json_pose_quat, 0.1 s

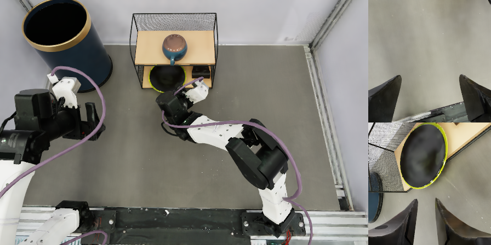R 435 27 93, 90 -1 -43, -33 -68 -65, 27. L 254 260 240, 65 -25 -72, -18 -97 17, 88. Camera -33 -31 906, 40 2 -91, 1 -100 -1
{"right": {"position": [0.435, 0.027, 0.093], "rotation": [0.207, -0.775, 0.341, -0.491], "gripper": 0.027}, "left": {"position": [0.254, 0.260, 0.240], "rotation": [0.114, 0.926, -0.051, 0.357], "gripper": 0.088}}

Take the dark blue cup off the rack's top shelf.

{"right": {"position": [0.425, 0.019, 0.159], "rotation": [0.050, -0.809, 0.172, -0.560], "gripper": 0.038}, "left": {"position": [0.255, 0.260, 0.240]}}
